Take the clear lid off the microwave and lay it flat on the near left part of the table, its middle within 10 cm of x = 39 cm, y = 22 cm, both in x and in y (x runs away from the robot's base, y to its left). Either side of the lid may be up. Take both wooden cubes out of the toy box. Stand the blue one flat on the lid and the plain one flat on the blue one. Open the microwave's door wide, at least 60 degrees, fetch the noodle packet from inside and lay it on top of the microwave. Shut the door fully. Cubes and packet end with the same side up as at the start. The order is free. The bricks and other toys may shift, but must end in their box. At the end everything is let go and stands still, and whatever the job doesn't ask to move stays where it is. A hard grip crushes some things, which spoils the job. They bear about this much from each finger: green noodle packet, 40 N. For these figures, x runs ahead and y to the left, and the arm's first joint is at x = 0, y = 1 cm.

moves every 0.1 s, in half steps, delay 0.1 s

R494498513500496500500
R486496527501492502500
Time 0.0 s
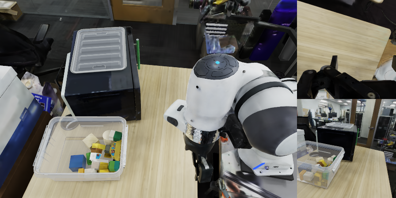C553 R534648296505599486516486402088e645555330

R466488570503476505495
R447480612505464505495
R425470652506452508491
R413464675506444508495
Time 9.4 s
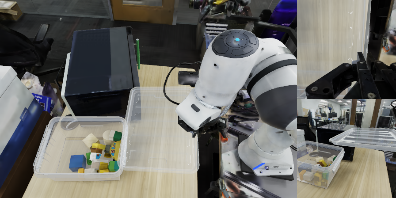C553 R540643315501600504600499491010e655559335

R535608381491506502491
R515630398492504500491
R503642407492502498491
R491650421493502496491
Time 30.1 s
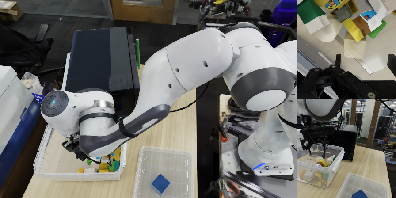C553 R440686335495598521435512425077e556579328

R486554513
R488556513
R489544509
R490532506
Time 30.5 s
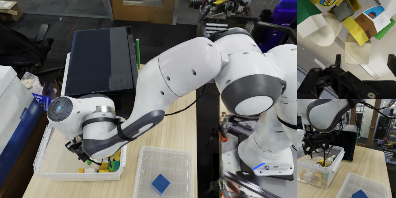C553 R439696338494598521433512426077e553582329

R490514499
R489500495
R489492493
R492490492
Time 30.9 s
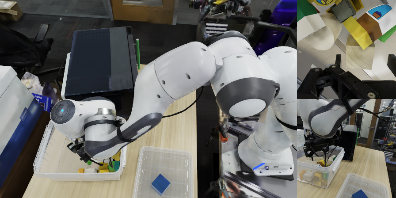C553 R439700340494598521433512426077e551585329

R492492492
R494492492
R496494493
R498496493
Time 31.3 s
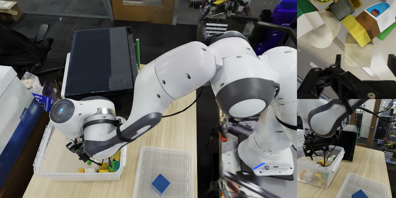C553 R438699339494598521433512426077e551585329

R502500494
hold
hold
hold
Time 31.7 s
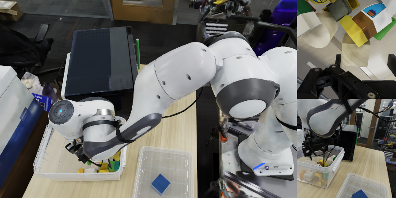C553 R438699338493597521434512426077e551585328

hold
hold
hold
hold
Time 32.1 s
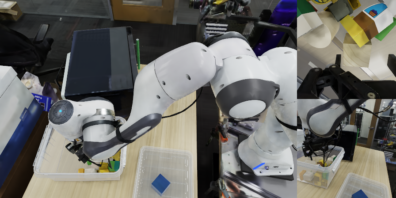C553 R438699339494597522434512426077e551585328

hold
R497514503
R495530509
R494542513
R490550514
R487548511
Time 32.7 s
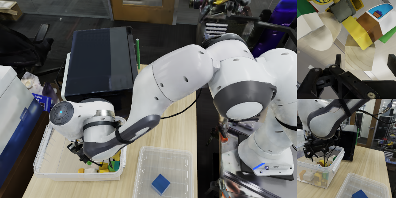C553 R439702340496597522434514426077e550587328

R485542508
R486526505
R487514503
R487504501
